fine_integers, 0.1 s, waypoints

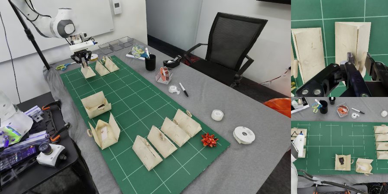R 445 274 114, -2 0 -100, -100 7 2, 25. Camera 270 -725 627, 40 62 -68, 81 -59 -5
44527,27357,11424,21392,-22854,-162,2503

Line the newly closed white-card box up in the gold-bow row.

46637,28599,8059,22082,-22318,22,0
